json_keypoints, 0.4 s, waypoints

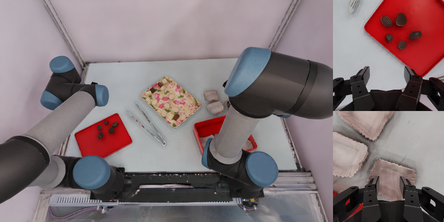R 397 -323 33, 9 2 -100, 64 -76 4, 35. L 334 408 144, -1 1 -100, -94 34 1, 59. Camera -189 2 960, 51 3 -86, -1 -100 -4
{"right": {"points": [386.9, -325.4, 152.7, 379.5, -302.0, 32.0, 415.2, -344.4, 34.3]}, "left": {"points": [334.6, 407.3, 263.5, 296.4, 421.4, 143.9, 371.3, 394.7, 143.2]}}

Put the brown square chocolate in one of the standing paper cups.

{"right": {"points": [386.6, -325.5, 172.7, 379.4, -302.0, 52.0, 415.2, -344.3, 54.4]}, "left": {"points": [334.5, 407.4, 264.4, 296.4, 421.4, 144.7, 371.2, 394.5, 144.2]}}
